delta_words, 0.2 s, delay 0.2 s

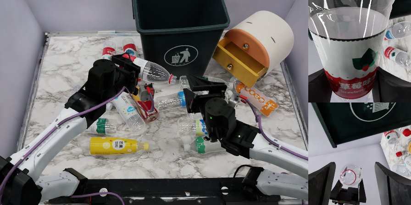R 114 698 453, -15 17 97, -5 98 -18, 65. L -90 684 527, 51 34 79, -13 94 -31, 52. Camera 974, 0 87 48, 100 0 0

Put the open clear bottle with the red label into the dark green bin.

R left 6 up 14 near 2 tipaway 1 ccw 1 tipleft 2 L right 0 close 15
